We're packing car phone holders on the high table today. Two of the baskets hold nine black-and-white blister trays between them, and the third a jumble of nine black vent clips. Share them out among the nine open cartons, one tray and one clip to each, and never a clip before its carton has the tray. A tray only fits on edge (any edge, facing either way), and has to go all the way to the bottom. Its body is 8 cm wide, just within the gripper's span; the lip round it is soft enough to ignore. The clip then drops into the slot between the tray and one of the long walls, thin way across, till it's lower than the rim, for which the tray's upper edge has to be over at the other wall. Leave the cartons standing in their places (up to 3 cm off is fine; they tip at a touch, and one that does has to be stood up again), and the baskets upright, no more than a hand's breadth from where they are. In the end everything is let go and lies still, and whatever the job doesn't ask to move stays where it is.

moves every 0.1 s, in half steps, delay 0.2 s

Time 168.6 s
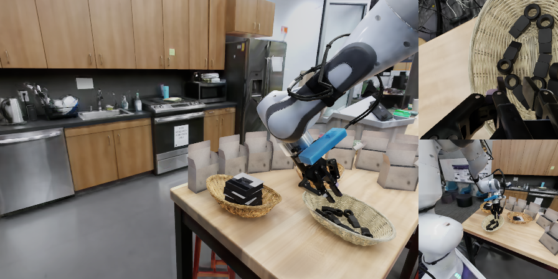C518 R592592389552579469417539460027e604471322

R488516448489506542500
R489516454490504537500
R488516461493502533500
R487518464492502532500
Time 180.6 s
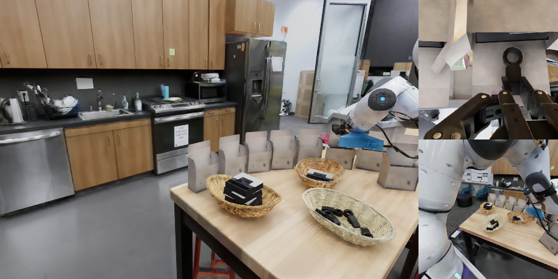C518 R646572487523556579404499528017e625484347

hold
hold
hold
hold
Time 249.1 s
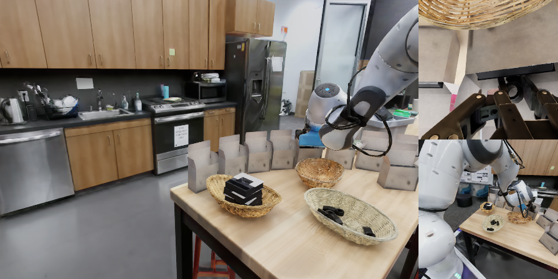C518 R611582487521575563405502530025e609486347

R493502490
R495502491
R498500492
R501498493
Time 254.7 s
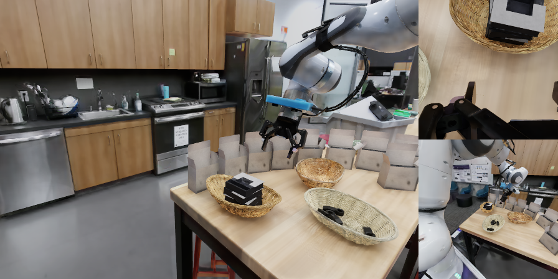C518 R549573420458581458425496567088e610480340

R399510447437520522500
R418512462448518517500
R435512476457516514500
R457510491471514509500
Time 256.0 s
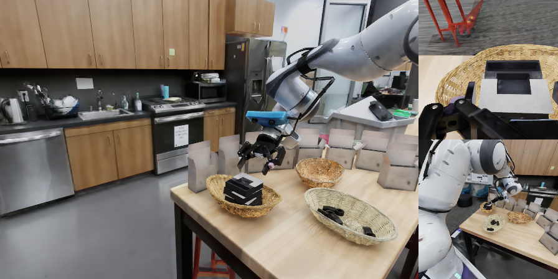C518 R531578407445554436431514571088e608489350

R497500506
hold
hold
hold
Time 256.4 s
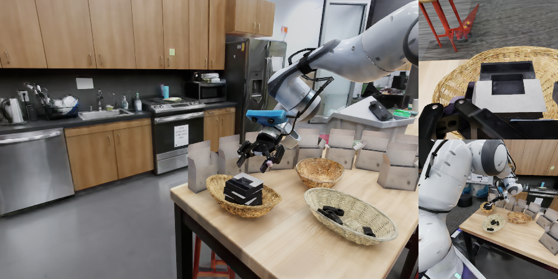C518 R531577409443552436433515572088e608490351

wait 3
R499512503500502496500
R498522505500506491500
R497524506502506490500
R498530505503504494500
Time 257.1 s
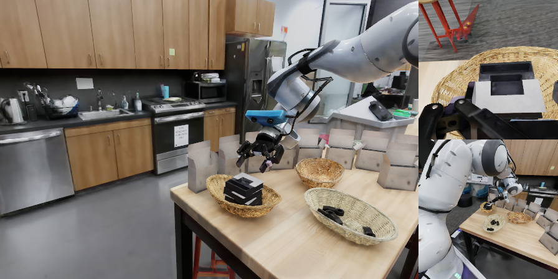C518 R530578409443552436434517573088e608490351

R500532504504502495500
R501532502504502495500
R505528497506502494500
R508524494507502496500
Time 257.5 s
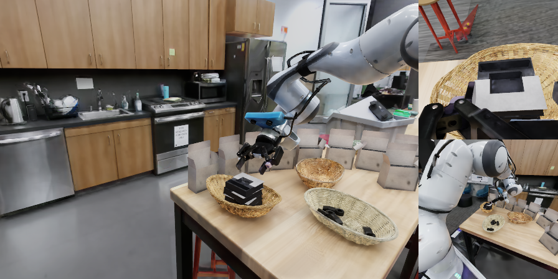C518 R530580409443552436434518573088e608491352

R512520489507502496500
R512516489507500496500
R511514492507500496500
R511510494508500498500
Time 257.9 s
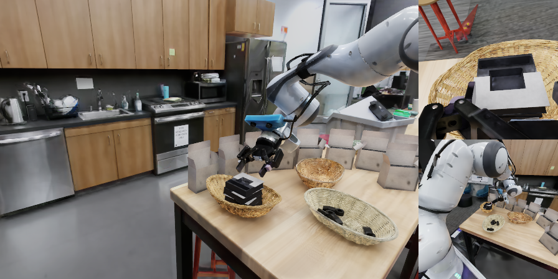C518 R530581408443552436435519573088e608491352

R511510494508500498500
R511510494508500498500
R511510494508500498500
R511508494508500498500
R508504494508498498500
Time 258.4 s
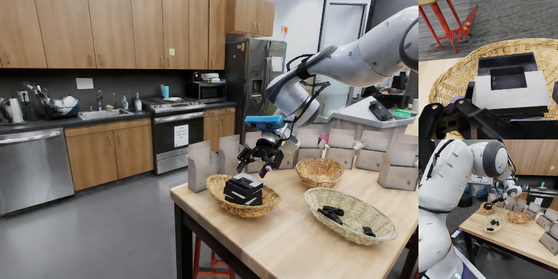C518 R531582408443553437435519574088e608491352

R504502495
R503502496
hold
R502504499
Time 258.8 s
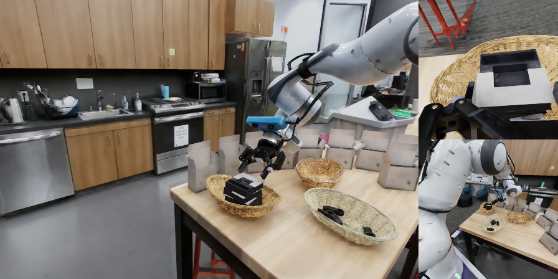C518 R531582407443555438435517574088e608489350

R501504502
hold
hold
hold
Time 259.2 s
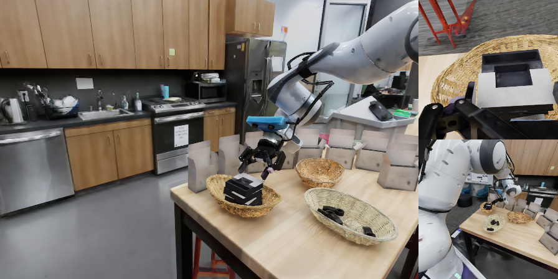C518 R532582407444555438435517574088e608489350

hold
hold
hold
hold
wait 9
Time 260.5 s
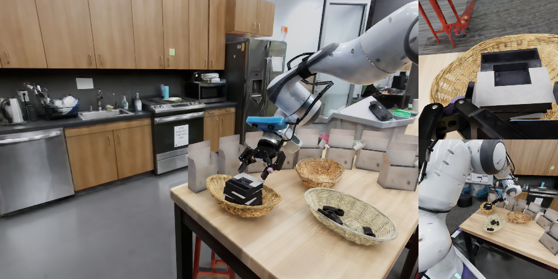C518 R532583408444555438435517574088e608489350

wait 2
R501504497
R501510497
R501514497
R501514497502500504500
R499512498506500508500
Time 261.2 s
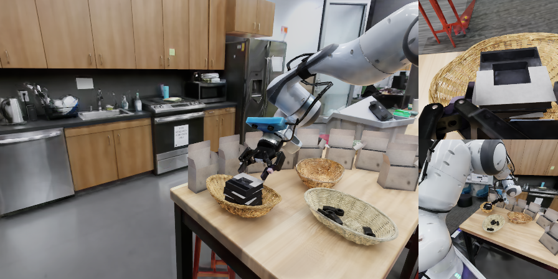C518 R532584407444555438435517574088e608490351

R500510500511502512500
R498510501515502515500
R498508496514504518500
R497502495512504518500
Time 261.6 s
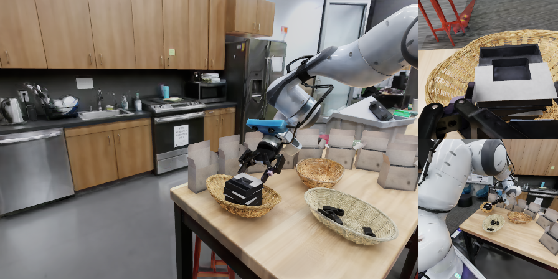C518 R532586408444556439433513573088e608490351

R499496494509506513500
R501492493506506511500
R498488492504506507500
R498486492502508508500
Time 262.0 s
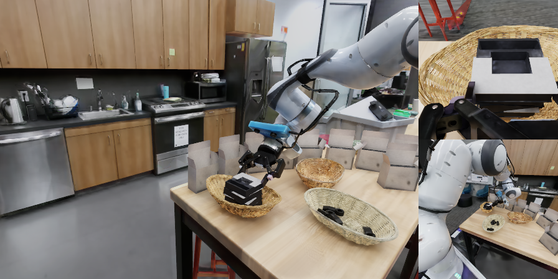C518 R532588408442556441432506573088e608490351

R498486492502508508500
R502490490501506506500
R504494491
R502498492
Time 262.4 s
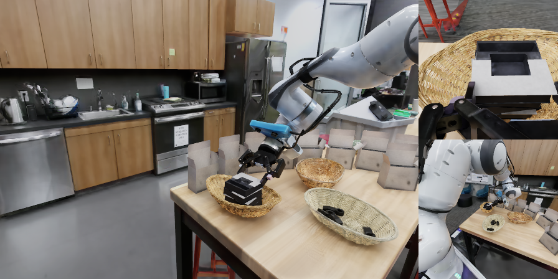C518 R531586408439555443434504575088e608489350

R498500496
hold
R496502502
R499502503
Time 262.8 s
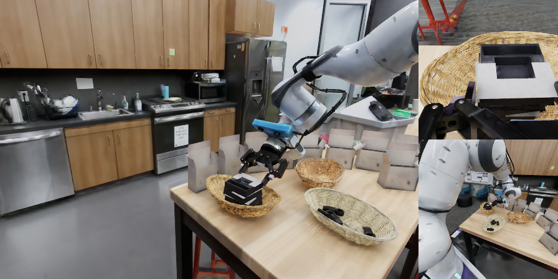C518 R532586407438555444434503575088e609487348

R499502503
R499502503
R499502503
R499502503
R499502503
R499502503
R499502503
R499502503
R499502503
R499502503
R499502503
R499502503
R500502504
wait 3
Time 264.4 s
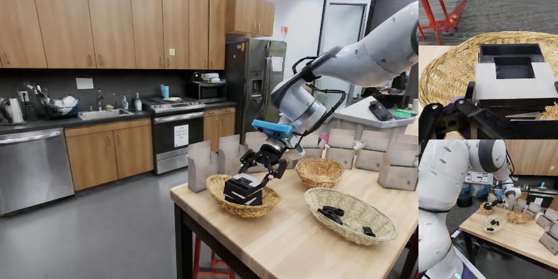C518 R532586407438554444434503575088e609487349

hold
hold
hold
R501498497499500498474
R501498497499500498474
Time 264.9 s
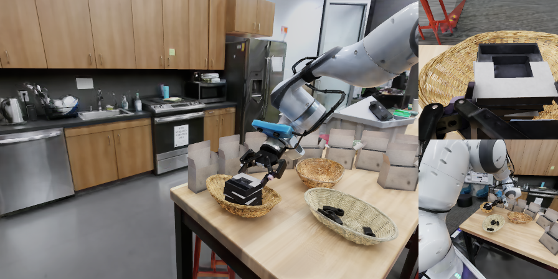C518 R531586408438554444434503575088e609488349

R501498497499500498477
R501500497499500498486
R501500497499500498489
R501500497499500498489
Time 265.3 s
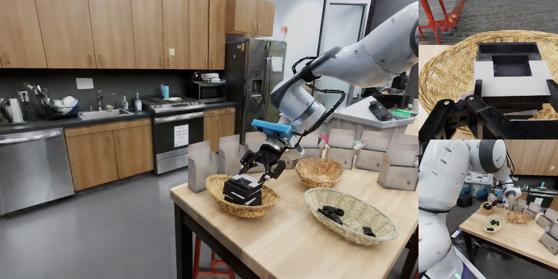C518 R531586408438554444434503575073e609488349

R501500497499500498489
hold
hold
hold
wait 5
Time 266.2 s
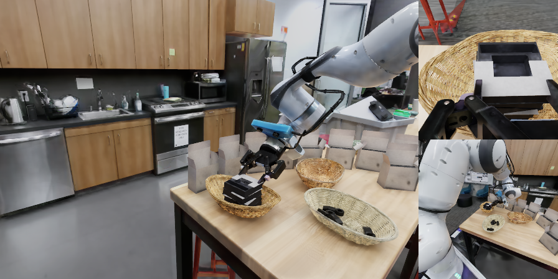C518 R531586408438554444434504575073e609487349

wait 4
R502492499
R502486499
R507472505506498499490
R511460512511498499490
R521444527521494498490
R531434540532492496490
R543430559546488496490
